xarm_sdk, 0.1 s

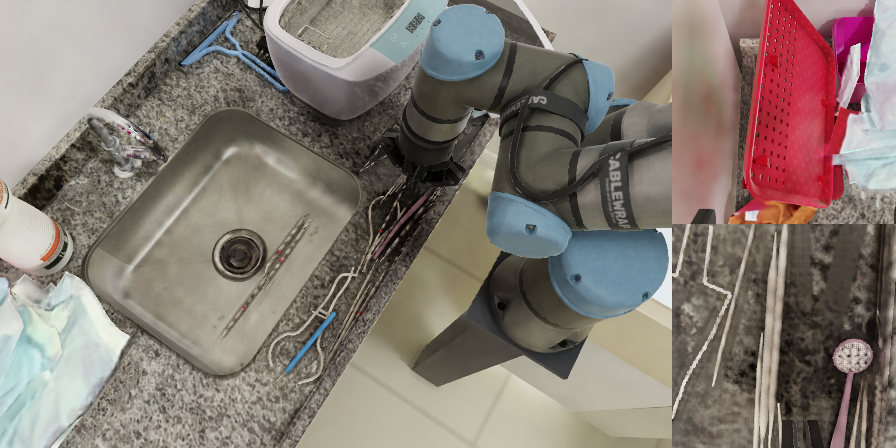R 249 -359 153, 0 0 -100, -100 -1 0, 6. L 372 364 538, 50 0 -87, 0 -100 0, 88. Camera 157 4 874, 20 -30 -93, -83 -55 0
right.set_servo_cartesian([249.3, -359.4, 152.8, 179.9, 0.2, -89.6])
right.set_gripper_position(61)
left.set_servo_cartesian([372.5, 364.5, 538.4, 179.9, -30.0, 0.3])
left.set_gripper_position(850)

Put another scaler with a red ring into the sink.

right.set_servo_cartesian([253.4, -316.9, 151.0, 179.7, 9.5, -84.9])
right.set_gripper_position(59)
